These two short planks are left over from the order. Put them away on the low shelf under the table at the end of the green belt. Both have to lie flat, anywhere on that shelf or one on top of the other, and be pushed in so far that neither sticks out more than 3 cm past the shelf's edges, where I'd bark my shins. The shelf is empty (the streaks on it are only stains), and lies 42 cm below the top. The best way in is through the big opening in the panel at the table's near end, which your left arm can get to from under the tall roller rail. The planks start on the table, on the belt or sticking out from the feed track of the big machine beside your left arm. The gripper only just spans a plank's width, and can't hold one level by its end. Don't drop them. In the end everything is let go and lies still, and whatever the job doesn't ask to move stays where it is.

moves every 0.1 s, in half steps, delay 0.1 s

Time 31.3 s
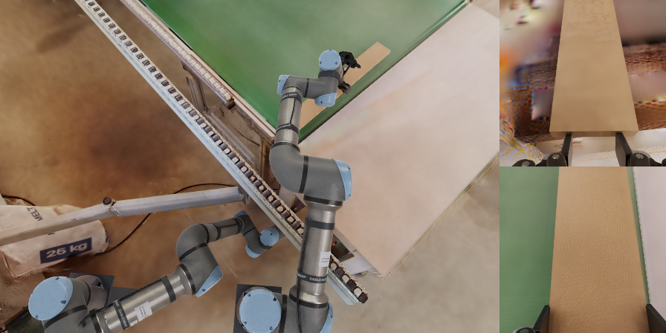C565 R606779477536587533568500427082 L571901349554574539558500419043

R493420469 L507502507
R496446480 L502502504
R497466490
R498478496
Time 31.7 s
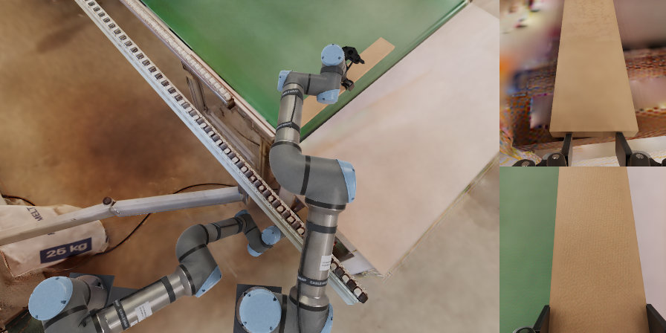C565 R605769473536587533568500427082 L572901350554574539558500419043

R498484498
R498486500
R498488500
R498492500
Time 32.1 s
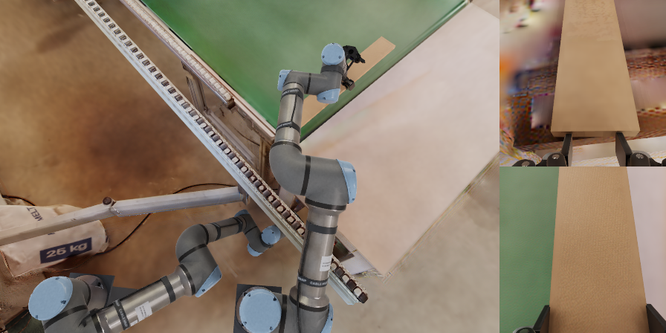C565 R605767472536587533568500427082 L572901351554574539558500419043

R498496500
hold
hold
hold
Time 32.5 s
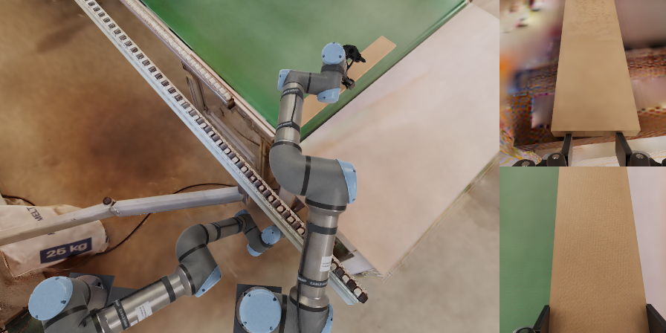C565 R605766472536587534568500427082 L572901351554574539558500419043

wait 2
L495500493
L487500489
L470496477500500500540
L459488468500502500540
L434474455498504502540
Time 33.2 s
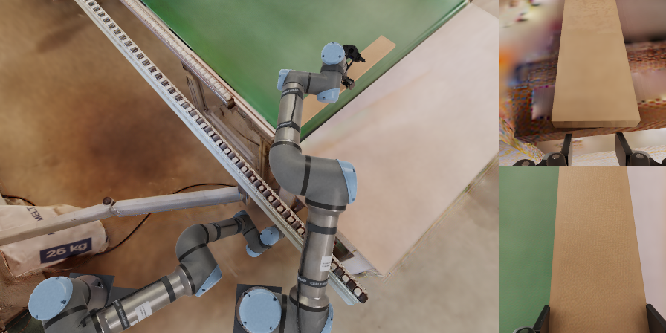C565 R605766472536587534568500427082 L570902349554575539558500419043

L413464445498506502540
L390442439495512506533
L372424437495518510518
R496486500 L353400439493524513500
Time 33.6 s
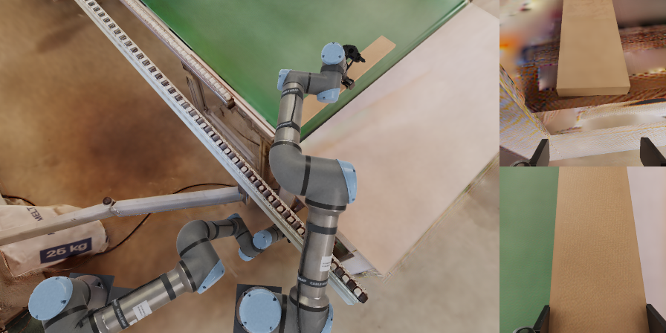C565 R605766472536587534568500427082 L560899343554576537556500417083

R492468497 L341382440490530515500
R473438491500496500490 L331362445488534517500
R453408483500492500490 L326348448486538517500
R413386463498480502490 L326336454484540517500
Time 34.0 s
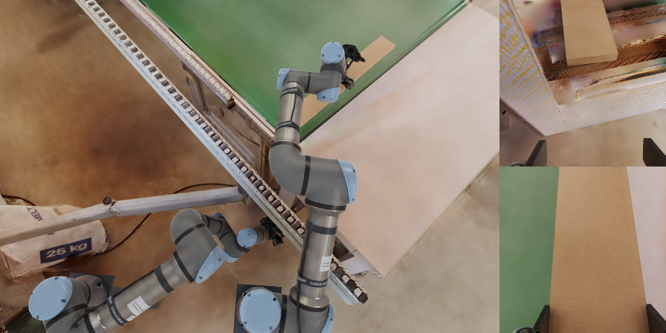C565 R604764472536587534568500427082 L542886336553581527546500411087

R379382444494468503490 L325328458482542516500
R345392422491454505490 L327324463482542514500
R322404406491442505490 L328322467481540512500
R308424390491434505490 L332320469481538508500
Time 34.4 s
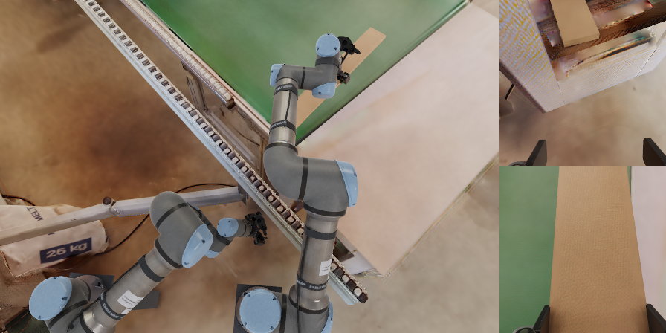C565 R591752466531588536577499436082 L521867331550586513530496405087

R299440381491430505490 L334318473481538506500
R296454373494428503490 L335316478482536502500
R294464367496426504490 L337314480482534500500
R297472363498426504490 L339314482482530498500
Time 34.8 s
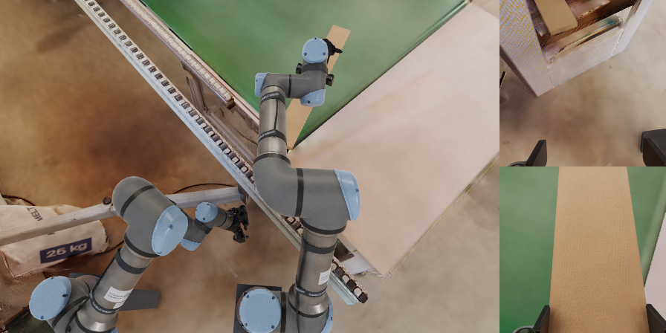C565 R567744453519590539591499460082 L500845328548588498515489402087

R297478359498426504490 L339312482482528494500
R299484355498428502490 L341312484485526492500
R302488354500428502490 L341312484487524491500
R304492352500428502490 L343312486489520487500
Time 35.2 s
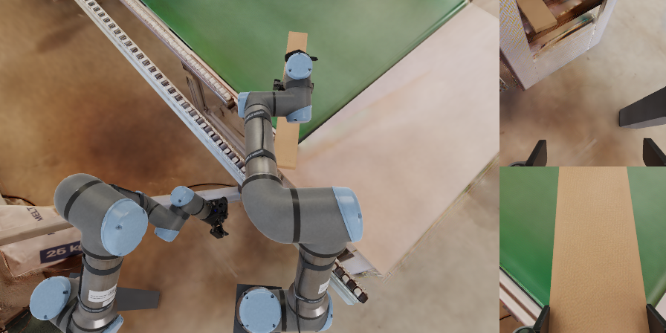C565 R543741436505591542599499489082 L481822326548587485502482402087

R304494348502428502490 L345312486491518485500
R306496346502428502490 L345312486496516483500
R309498342504430502490 L345312486500514482500
R311500340504430502490 L347314487502510480500
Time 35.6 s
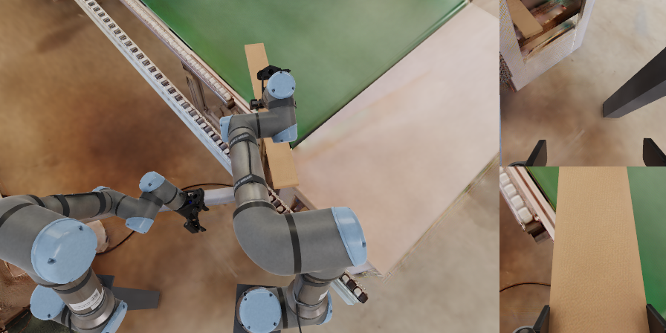C565 R519741419492591541598500519082 L462800325551583478493478403087

R313502339504430502490 L349314487506506479500
R315504335504430502490 L353318485508502479500
R318506333504430502490 L355320485512500479500
R322508329504430502490 L359324486514496479500
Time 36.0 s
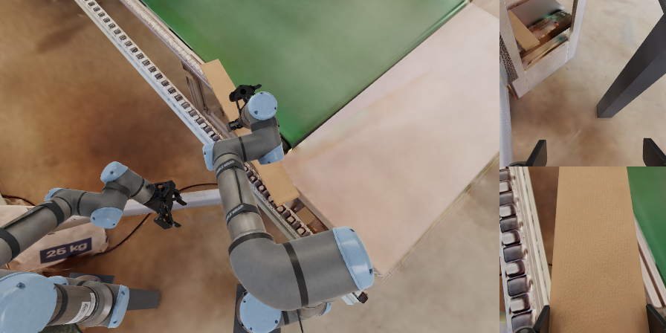C565 R496741400480590538588500547082 L443777324557579477488481403087

R324508328504430502490 L361326484518494480500
R326510326504430502490 L365326486520488480500
R329512324504430504490 L367328485522486482500
R331514320502430504490 L381342484522484484500
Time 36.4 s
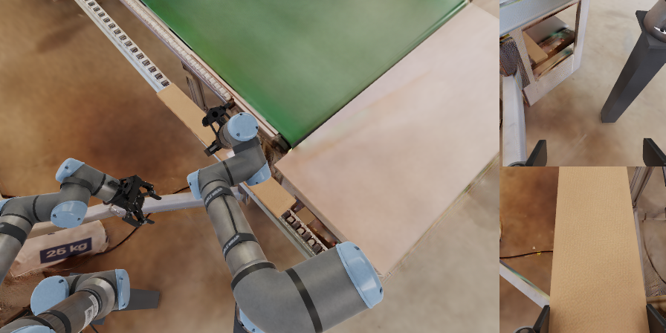C565 R475743379469590532571500570082 L426756323564575484489488401087

R333514319502430504490 L393356485520482486500
R338514315502430504490 L415384487517484490500
R340514313502430504490 L435408489515486491500
R344516314501430506490 L457438492511490495500
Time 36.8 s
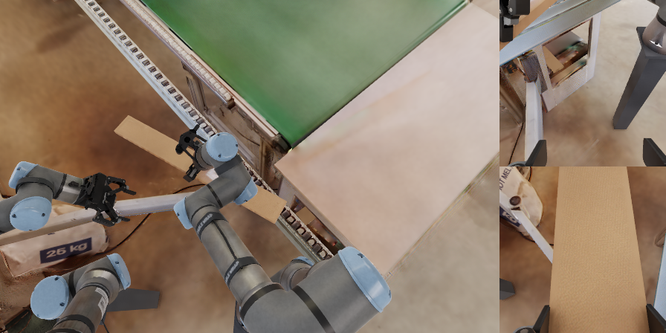C565 R454744358459589522548500588082 L412739321569572494496496400087

R350516312501430506490 L474462495506494497500
R364514328501434506490 L486480497
R379512341501440506490 L492490499
R404508372502452504490 L496494500
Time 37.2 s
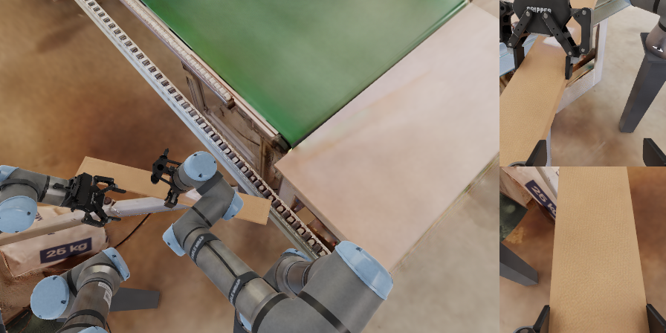C565 R436746336453588510521501598082 L409733321571570499499500400087

R426506398502462504490 L498496500
R451504431502474502490
R470502457500484502490
R484500476500492502490
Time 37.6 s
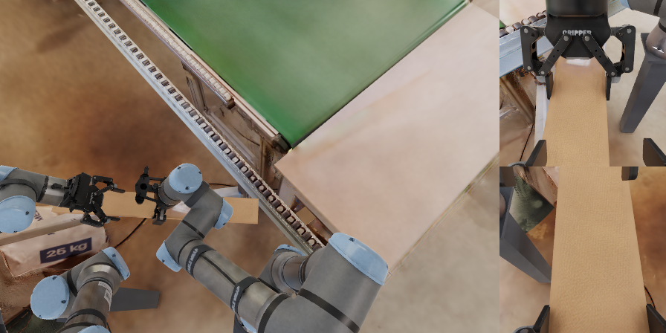C565 R426748323451587502504500600082 L408733321571570499499500400087

R493498487
R497498492
R498498496
R500498496
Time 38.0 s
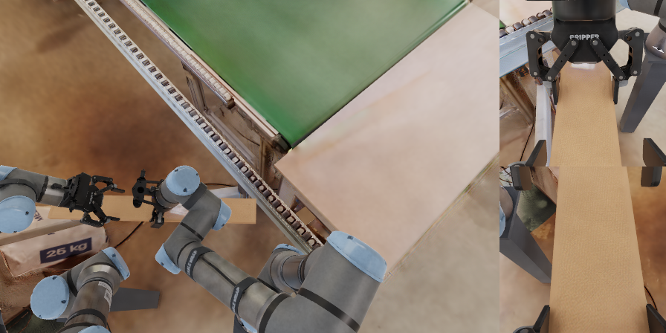C565 R425748321450587501502500600082 L408733321571570499499500400087

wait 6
L508514503
L516530506
L525546507500502500500
L531560509
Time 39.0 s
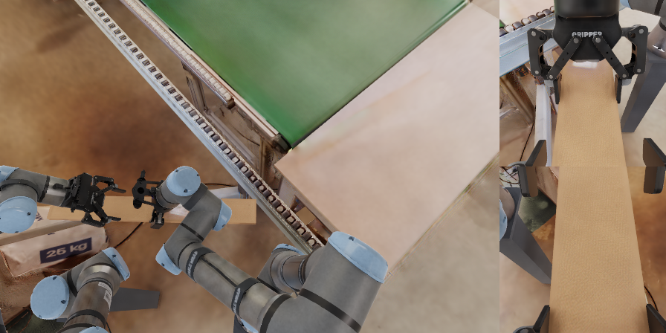C565 R425747321450587501502500600082 L409734321571571499499500400087

L531562507
L530562505
L528560501
L528558501
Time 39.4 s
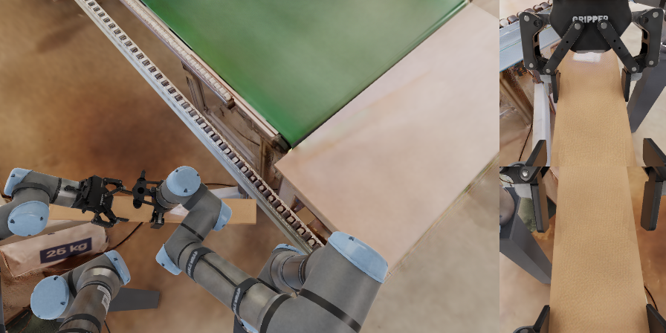C565 R425747321450587501502500600082 L412741322571571499498500400087

L526556499
L524552500
L518538500
L512526499
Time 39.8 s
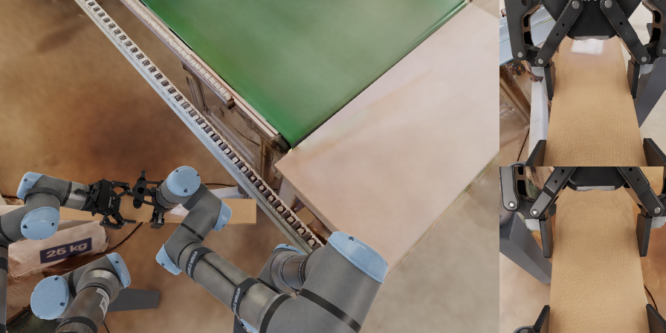C565 R425747321450587501502500600082 L416748322571571499498500400087

L506514499500500500460
L504506500500500500460
L502502500500500500460
hold
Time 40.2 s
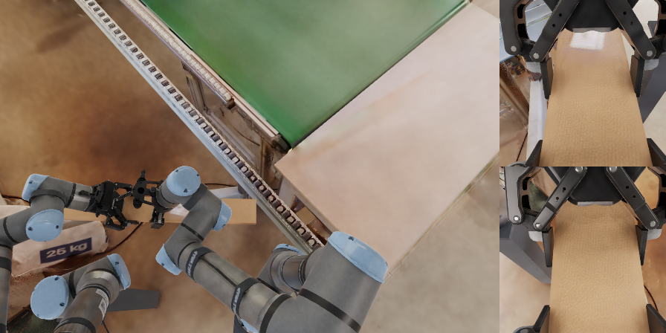C565 R425748321450587501502500600082 L417750322571571499498500400085

L500500498500500500460
L500500498498500500460
R498498500500500500514 L500500498498500500460
R498498500500500500506
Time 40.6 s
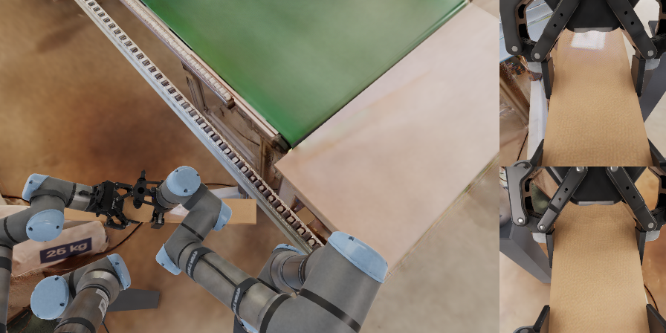C565 R425748321450587500502500600082 L417751322571571499498500400082

R498498500500500500506
R498498502502500500506
R506484501502500500506
R516476500
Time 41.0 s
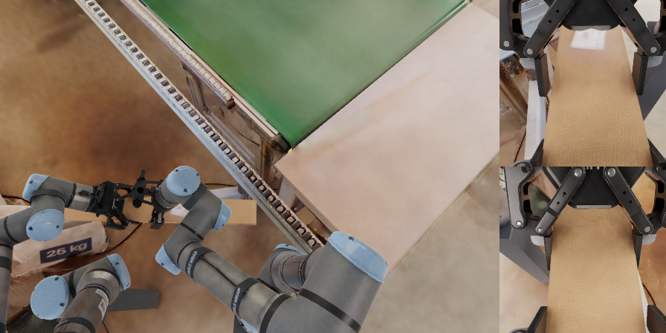C565 R425747321450587501502500600087 L417751321571571498498499400082

R532450497
R548428499
R576402500
R599384500
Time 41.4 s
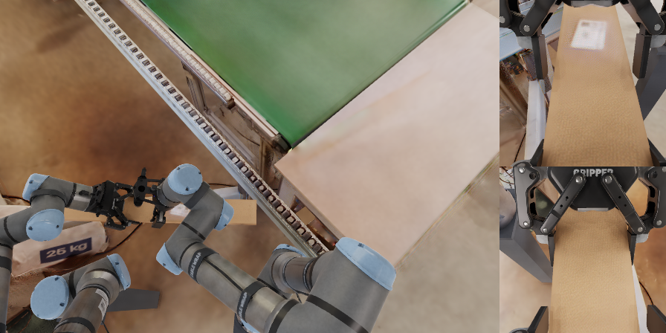C565 R428742321450587501502499600087 L417751321571571498498499400082

R631380515498510500500
R656384530498520500500
R678398550498532500500
R694412566500542500500
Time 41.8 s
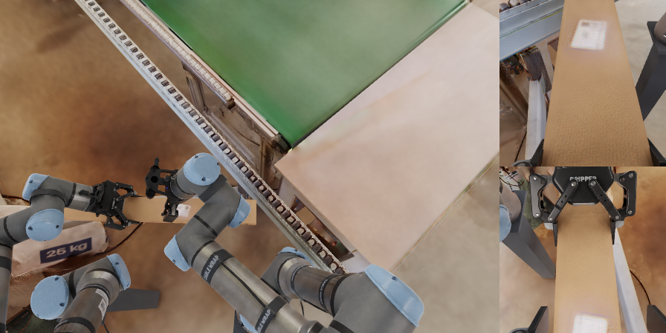C565 R442728323450587503505500600087 L417751322571571498498499400082

R699426576500548500500
R701434582500552500500
R685444579500550500500
R668452573500546500500
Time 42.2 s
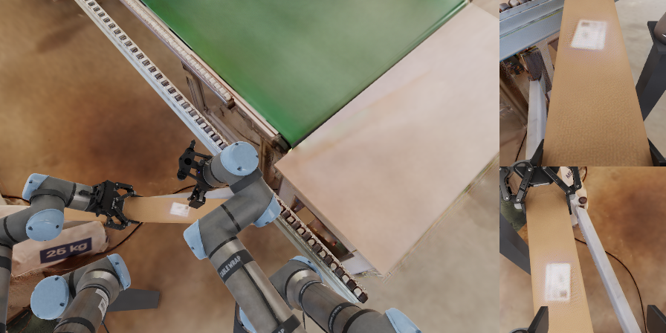C565 R465718332452587512524500597087 L417750322571571498498499400082

R635462558498538500500
R606470545498530500500
R571482529498520500500
R545490517498512500500
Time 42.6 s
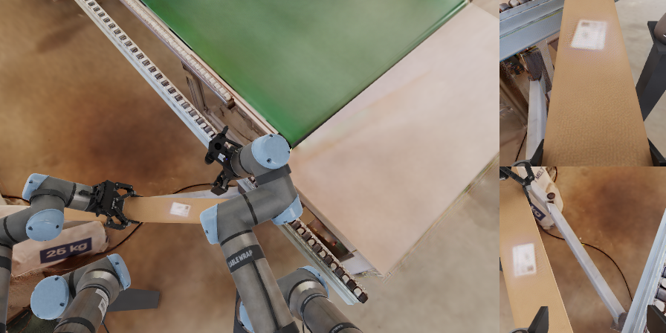C565 R483713340455587520540499592087 L417750322571571498498499400082

R523496508
R512500503
R506502501
hold
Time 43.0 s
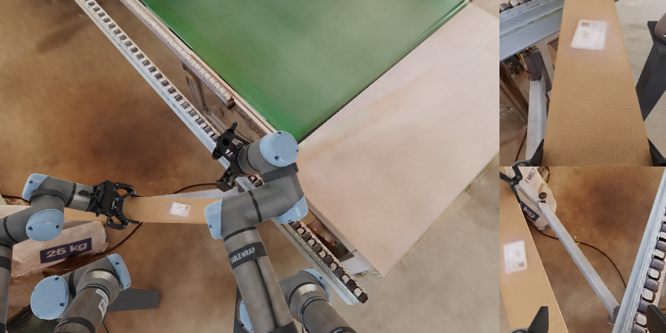C565 R487712342455587522543500590087 L417750322571571498498499400082

hold
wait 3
L506512501502504502490
L512524499502508502490
L528548499503516506490
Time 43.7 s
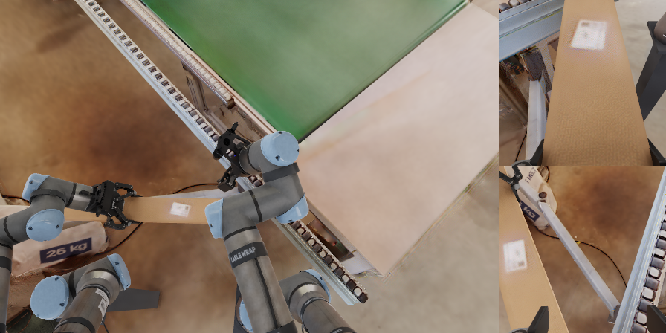C565 R487712342455587521544500590087 L417751322571571498498500400082

L541570496503522510490
L559598494503528514490
L573620493502532516490
L585636492502530518490
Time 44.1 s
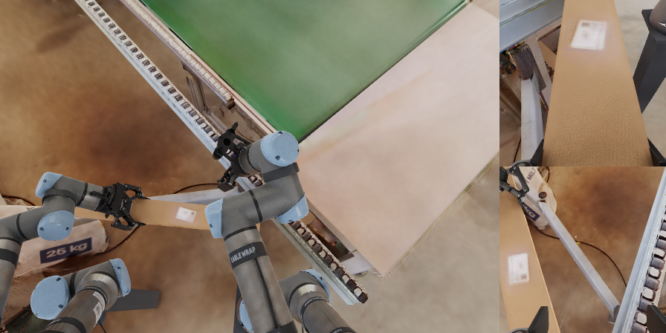C565 R487712342455587521544500590087 L421758322568573493490500401082

L595644491502528518490
L601648490502522518490
L605646490502516516490
L609646491502508516490
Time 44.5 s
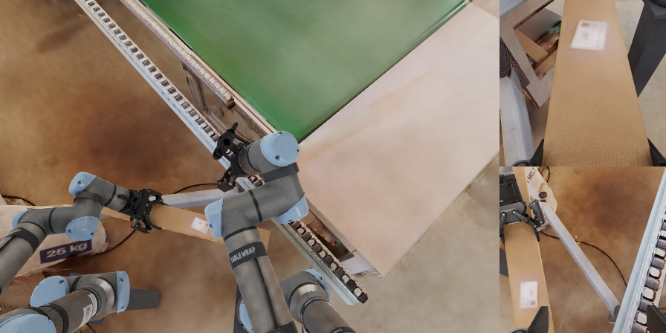C565 R487712342455587521544500590087 L432775321561578486478500402082

L611642491501502514490
L613642491501494512490
L615642491501490510490
L619644492501484508490
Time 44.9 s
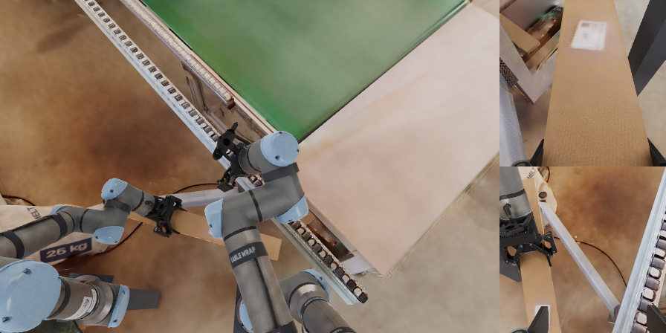C565 R487712342456587521544500590087 L445793320555582485477499403082

L623646492499478506490
L631650493502472504490
L637656494502468502490
L645664492502462500490
